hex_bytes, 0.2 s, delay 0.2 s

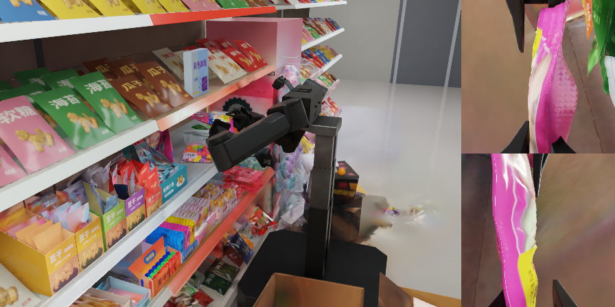R -16 506 1853, -77 -27 -58, 39 -92 -8, 26. L -53 506 1755, -7 -16 98, -40 91 12, 12. Camera 644, 0 34 94, 100 0 0

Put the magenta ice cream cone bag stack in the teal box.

7F980A7FB7F88057F89767FC801803800800800FFF
